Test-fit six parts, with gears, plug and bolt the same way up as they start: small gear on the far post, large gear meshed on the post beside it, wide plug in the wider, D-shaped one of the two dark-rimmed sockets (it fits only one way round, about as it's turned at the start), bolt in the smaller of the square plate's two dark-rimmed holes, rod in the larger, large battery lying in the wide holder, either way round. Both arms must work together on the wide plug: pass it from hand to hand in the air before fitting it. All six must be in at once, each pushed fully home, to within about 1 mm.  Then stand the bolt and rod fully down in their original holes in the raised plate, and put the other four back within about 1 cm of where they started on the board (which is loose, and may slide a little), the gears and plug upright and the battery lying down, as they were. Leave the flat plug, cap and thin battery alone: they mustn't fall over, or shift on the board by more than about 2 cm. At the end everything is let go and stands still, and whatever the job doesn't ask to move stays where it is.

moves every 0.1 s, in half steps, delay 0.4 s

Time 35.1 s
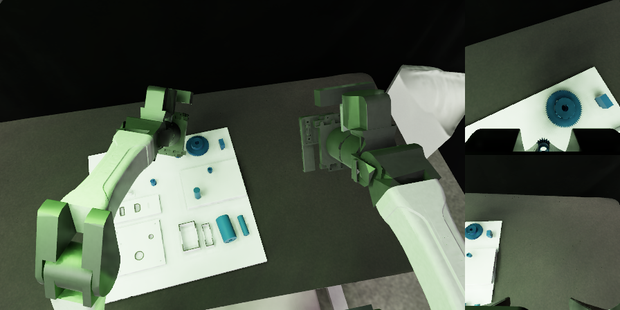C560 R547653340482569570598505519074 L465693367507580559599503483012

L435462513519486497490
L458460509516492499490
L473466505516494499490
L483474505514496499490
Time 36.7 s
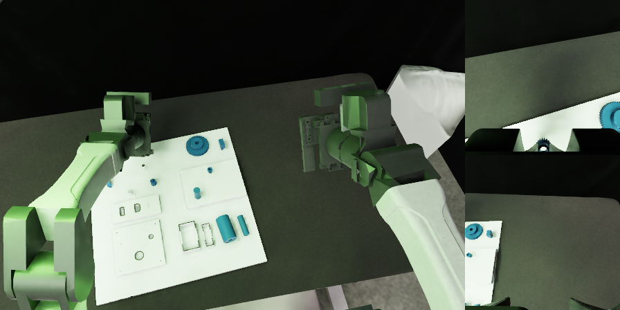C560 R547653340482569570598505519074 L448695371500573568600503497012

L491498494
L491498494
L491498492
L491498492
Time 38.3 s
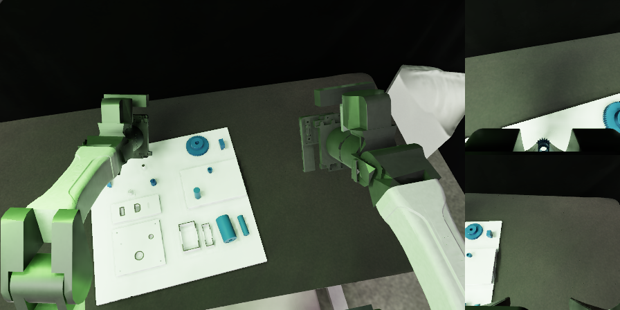C560 R547653340482569570598505519074 L447696370499572569600503498012

L500508500
L500514498498500500490
L500520498496500499490
L501524496
L501528496494500501490
L501528496494500501490
L501528496494500501490
L501526496494500501490
L501526494494500501490
L501526496494502499490
L501526496494502499490
L501524496
L501514496
L500504498
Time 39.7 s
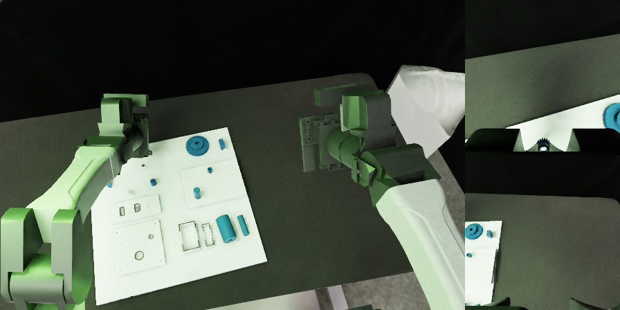C560 R547653340482569570598505519074 L447695371499572569600503498012

L500504498
L500504498
L500504498
L500504498
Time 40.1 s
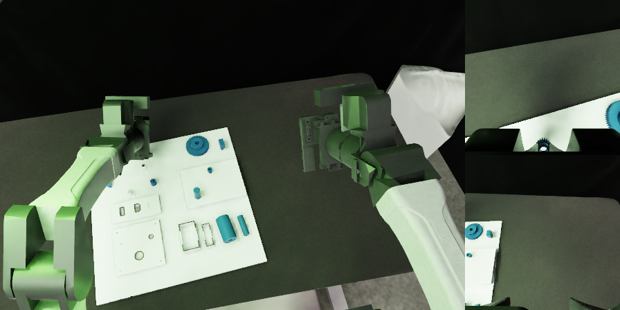C560 R547653340482569570598505519074 L447698370499573568600503497012

L500504498
L500504498
L500504498
L500504498
L500504498
L500504498
L500504498
L500504498
L500504498
L500504498
L500504498
L500504498
L500504498
L500504500
L500506502
L501506504502500500490
L501506504
L502502502
L502496500498500500490
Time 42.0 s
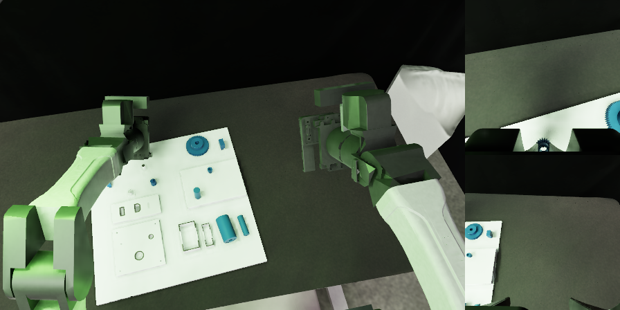C560 R547653340482569570598505519074 L447698370500573568600503497012

L502496500
L500498500492500501490
L502498500487500502490
L502496500486500501490
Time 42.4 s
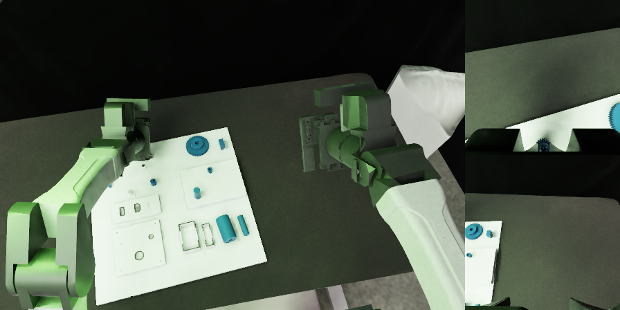C560 R547653340482569570598505519074 L447701371500573568600503497012

L500496500486500501490
L500498498486500501490
L500500498486500501490
L502500498490500500490
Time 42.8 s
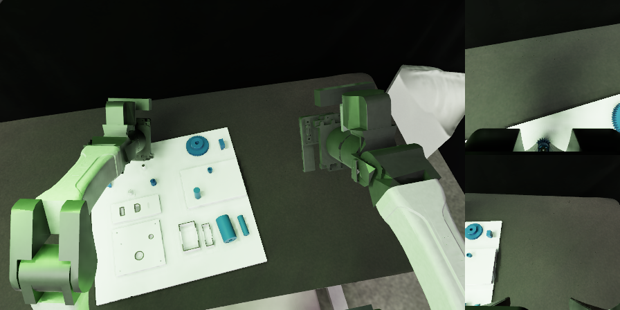C560 R547652340482569570598505519074 L447702371500576565600503497012

hold
hold
hold
hold
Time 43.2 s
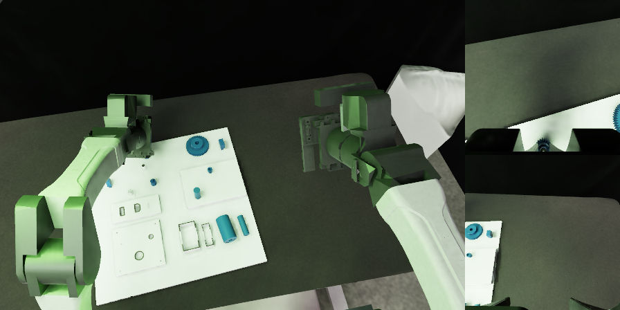C560 R547652340482569570598505519074 L447702372499580560600503497012

hold
L500488498502500500490
L500478498
L500470498506500501523
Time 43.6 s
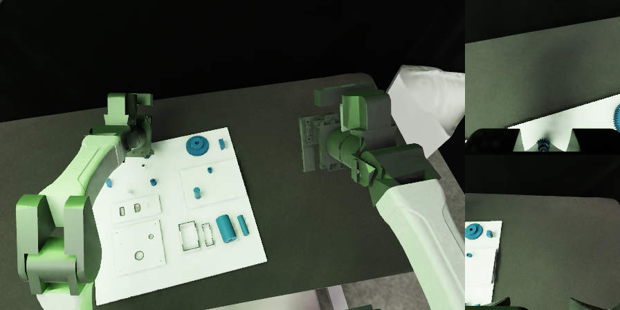C560 R547652340482569570598505519074 L447702372499580559600503497012

L500464498506500501523
L500454498508500499522
L499442504512498500500
L500434510516498501500
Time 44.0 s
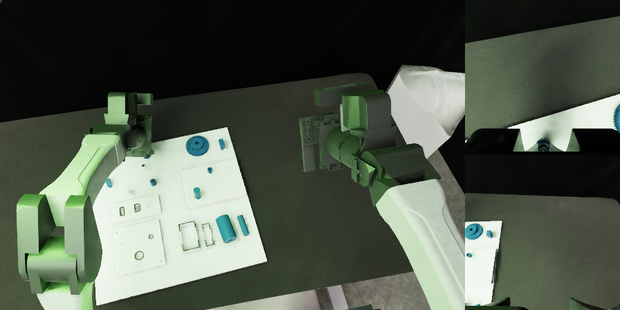C560 R547652340482569570598505519074 L447702372499581559600503497012

L500428512518498499500
L498410514522498500500
L497394516526498501500
L505378515531500499500
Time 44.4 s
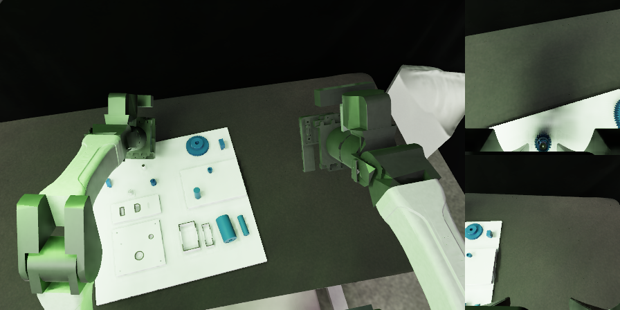C560 R547652340482569570598505519074 L447703370500582557600503496035

L513372517533502500500
L536388515531506499520
L556408514527510499520
L579436512520514500510
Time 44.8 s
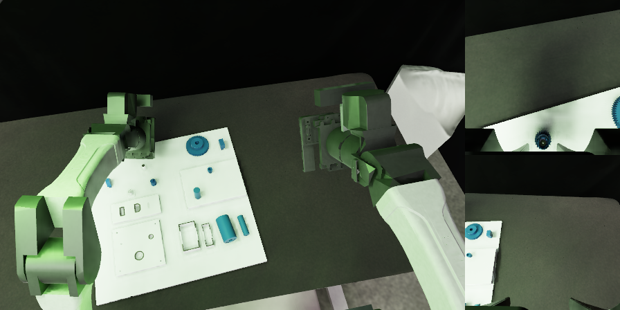C560 R547652340482569570598505519074 L447701369500582557600503496035

L589452512518516499500
L579458512516514499500
L574466515514514499500
L568474518514512499500
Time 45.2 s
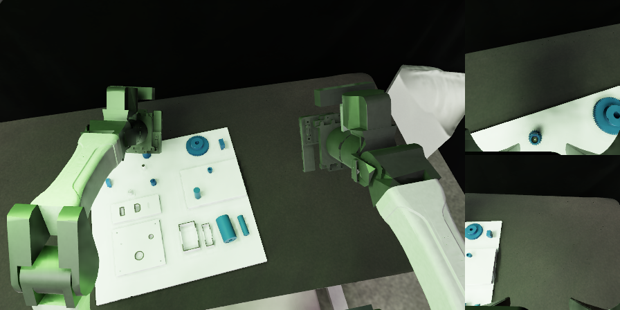C560 R547652340482569570598505519074 L452694369502579562600503493056

L563478521514510499500
L541474523514506499500
L536472529514504499500
L533466532517504497500
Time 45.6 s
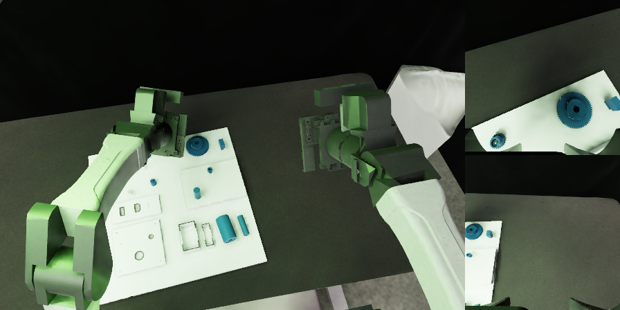C560 R547652340482569570598505519074 L466694368509579561598503482054

L535464533517504497500
L532468528515504497500
L528466527515502497500
L523468529515502497500
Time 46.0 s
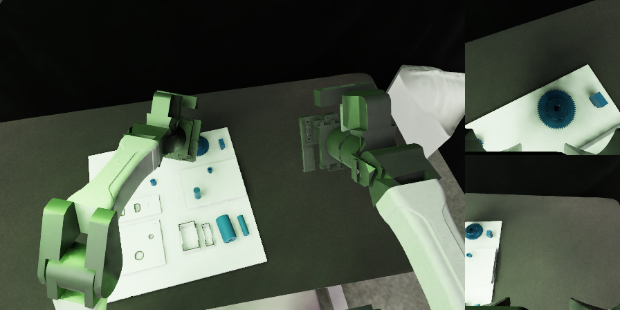C560 R547652340482569570598505519074 L473697367511580559597503477054

L519468530515500497500
L517468531515500497500
L517468529515500497500
L515466529515500497500
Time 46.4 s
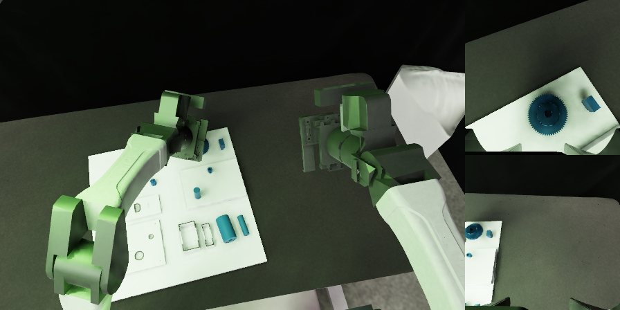C560 R547652340482569570598505519074 L476699368513580559597503475054

L513466529515500497500
L511462528517500497500
L510460526517500497500
L510460526517500497500
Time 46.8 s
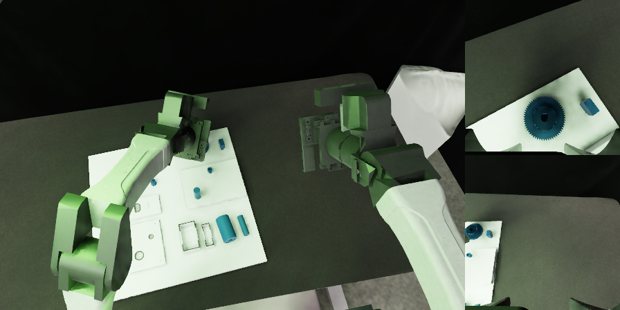C560 R547652340482569570598505519074 L478700369513580558597503474054

L510460526517498497500
L510460526517498497500
L508462524515498497500
L504464521513500498500
L501468516511498498500
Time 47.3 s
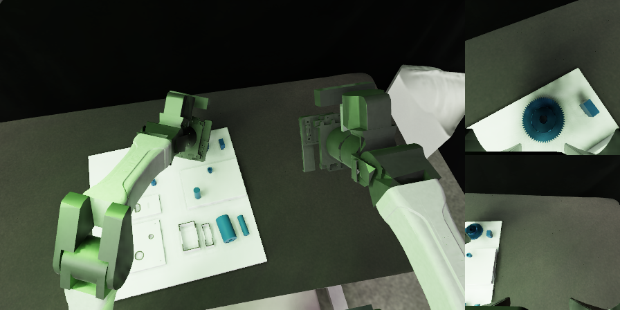C560 R547652340482569570598505519074 L478701369513580558597503474054

L498474510506498499500
L497482504
L496486499
L496488497
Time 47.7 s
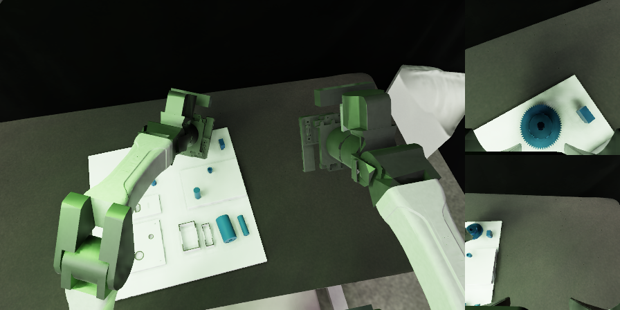C560 R547652340482569570598505519074 L480698372515577562596503474054

L497492495
L497492495
L497492495
L499496496
